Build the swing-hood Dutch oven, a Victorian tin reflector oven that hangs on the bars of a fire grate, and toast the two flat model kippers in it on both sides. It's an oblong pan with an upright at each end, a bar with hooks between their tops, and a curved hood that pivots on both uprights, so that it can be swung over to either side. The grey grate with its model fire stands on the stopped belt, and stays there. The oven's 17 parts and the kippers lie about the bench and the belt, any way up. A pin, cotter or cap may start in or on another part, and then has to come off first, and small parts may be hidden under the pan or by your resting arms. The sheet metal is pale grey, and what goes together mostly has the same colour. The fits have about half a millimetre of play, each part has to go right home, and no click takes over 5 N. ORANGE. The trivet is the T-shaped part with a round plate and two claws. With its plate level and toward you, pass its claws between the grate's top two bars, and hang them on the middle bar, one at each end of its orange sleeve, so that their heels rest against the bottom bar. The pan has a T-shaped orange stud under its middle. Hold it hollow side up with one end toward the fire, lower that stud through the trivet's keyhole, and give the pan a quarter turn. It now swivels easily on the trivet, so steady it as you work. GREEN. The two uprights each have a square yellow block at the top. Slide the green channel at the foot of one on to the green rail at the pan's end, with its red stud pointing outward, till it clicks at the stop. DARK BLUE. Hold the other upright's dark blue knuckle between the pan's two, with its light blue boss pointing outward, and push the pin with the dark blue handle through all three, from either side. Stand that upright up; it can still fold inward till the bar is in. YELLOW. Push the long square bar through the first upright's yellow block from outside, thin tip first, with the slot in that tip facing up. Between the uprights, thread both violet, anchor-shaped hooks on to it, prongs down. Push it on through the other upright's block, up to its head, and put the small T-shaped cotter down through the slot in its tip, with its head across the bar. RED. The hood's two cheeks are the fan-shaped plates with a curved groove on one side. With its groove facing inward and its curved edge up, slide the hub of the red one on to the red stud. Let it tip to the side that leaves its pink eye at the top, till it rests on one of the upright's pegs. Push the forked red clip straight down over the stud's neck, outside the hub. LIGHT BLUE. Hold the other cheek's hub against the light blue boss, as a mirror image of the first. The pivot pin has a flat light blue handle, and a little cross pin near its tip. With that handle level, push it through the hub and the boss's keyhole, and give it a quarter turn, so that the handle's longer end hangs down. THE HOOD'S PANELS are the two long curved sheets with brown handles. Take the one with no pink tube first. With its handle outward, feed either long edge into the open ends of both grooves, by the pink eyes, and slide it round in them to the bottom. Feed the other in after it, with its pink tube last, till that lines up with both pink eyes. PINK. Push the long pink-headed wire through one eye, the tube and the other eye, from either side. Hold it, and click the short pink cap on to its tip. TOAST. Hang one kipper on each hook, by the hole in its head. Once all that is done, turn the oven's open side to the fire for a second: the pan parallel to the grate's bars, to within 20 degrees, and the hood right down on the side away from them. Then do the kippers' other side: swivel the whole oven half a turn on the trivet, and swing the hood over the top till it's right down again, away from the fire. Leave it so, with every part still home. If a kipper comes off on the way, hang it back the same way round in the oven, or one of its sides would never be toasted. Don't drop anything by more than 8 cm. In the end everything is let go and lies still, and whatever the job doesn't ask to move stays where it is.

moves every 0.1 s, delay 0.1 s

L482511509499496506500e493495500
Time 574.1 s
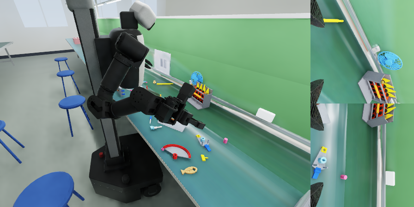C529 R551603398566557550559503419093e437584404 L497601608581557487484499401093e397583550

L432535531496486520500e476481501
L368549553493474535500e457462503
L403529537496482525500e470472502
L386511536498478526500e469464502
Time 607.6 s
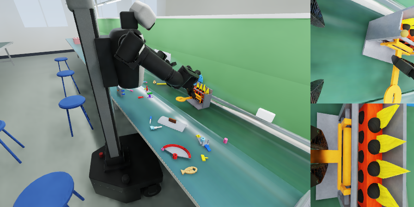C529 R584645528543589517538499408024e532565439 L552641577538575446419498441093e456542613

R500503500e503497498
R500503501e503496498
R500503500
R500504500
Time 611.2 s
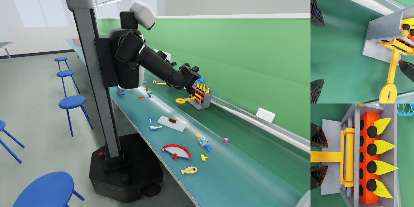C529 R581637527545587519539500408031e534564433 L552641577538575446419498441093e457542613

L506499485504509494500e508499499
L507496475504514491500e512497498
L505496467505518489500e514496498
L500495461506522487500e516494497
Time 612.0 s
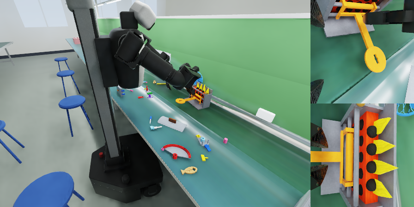C529 R581637527545587519538500408031e534564433 L550637550529572436405532493093e467537612

L442497465503535492500e519479496
L430497476502536495500e517476496
L420497492502535499500e516474495
L414495507502533503500e513472495
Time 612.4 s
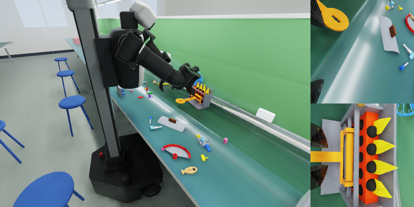C529 R581637527545587519538500408031e534564433 L524635537501571430419542541093e474529610

L412491522502531506500e511471495
L414487534502528508500e508471495
L420483542503523510500e506472495
L429479545504519512500e503473496
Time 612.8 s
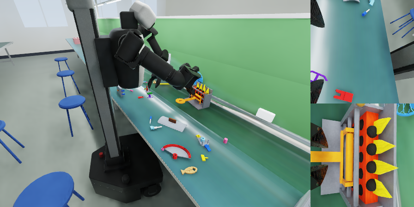C529 R581637527545587519538500408031e534564433 L488631546466571439441535573093e479518608

L439476543504515511500e502477496
L452477537503511509500e500480496
L465481528502508508500e500486497
L481489517502504505500e500493498
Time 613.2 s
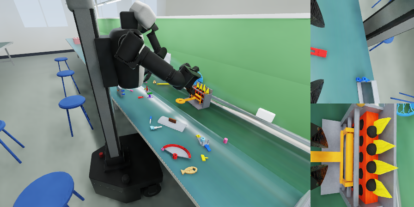C529 R581637527545587519538500408031e534564433 L465622563444566451454524585093e479510606

L494496507e500496499
L499499502
hold
hold
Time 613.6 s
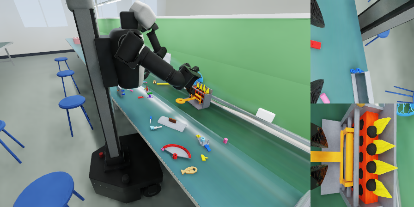C529 R581636527545587519538500408031e534564433 L462620566441566453455521587093e480509606

hold
L494505503500499501500e501504500
L479520511502498505500e506515499
L457537522505496509500e511529498
L435546532506496512500e513541496
L418544539505499514500e512549495
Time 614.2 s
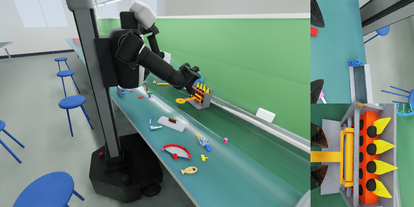C529 R581636527545587519538500408031e534564433 L451630571438563453450515585093e482516605

L412535542504501515500e508553493
L416523539503503514500e503550493
L430512533501504511500e500540493
L455504520500503507500e499525495
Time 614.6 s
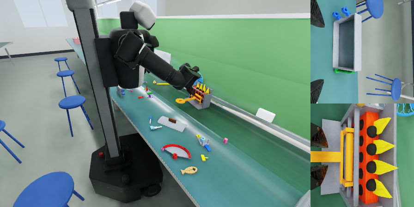C529 R581636527545587519538500408031e534564433 L419643587427553456450502586093e485534603

L481501509501502503500e499510498
L496501503
hold
hold
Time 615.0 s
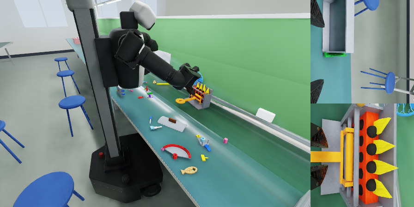C529 R581636527545587519538500408031e534564433 L411643591424550458452500588093e485539602

hold
L499501500500500500460
L499501500500500500460
L499501500500500500460
L499501499500500500460
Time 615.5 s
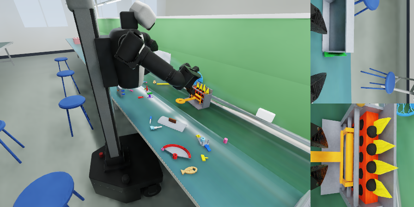C529 R581636527545587519538500408031e534564433 L411644591424550458452500588065e485539602

L496503497500500500469
L492505495500500500479
L489506493499499500490
L488506492
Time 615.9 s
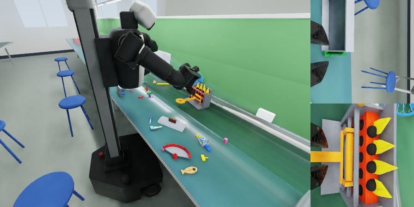C529 R581636527545587519538500408031e534564433 L409645590424550459452500588029e484540602

L493504495
L494504495
L493505495
L494504495
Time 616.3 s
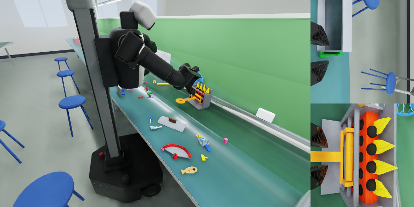C529 R581636527545587519538500408031e534564433 L406647588424550458452500588027e483542602

L496502496
L498501497500500500474
L499500498500500500474
L500500498500500500482
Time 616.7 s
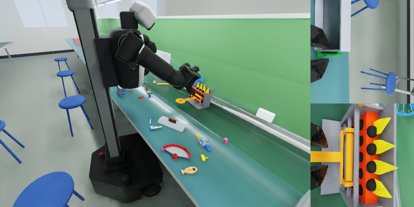C529 R581636527545587519538500408031e534564433 L404648587424550458452500588015e483543602

L500500499500500500491
L500500499500500500491
L500500499500500500491
L500494500
L500488500
L499484500
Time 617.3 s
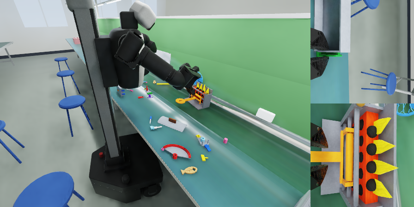C529 R581636527545587519538500408031e534564433 L405647587424551458452500588011e483542603

L498488500
L499488501
L498485501
L499483500
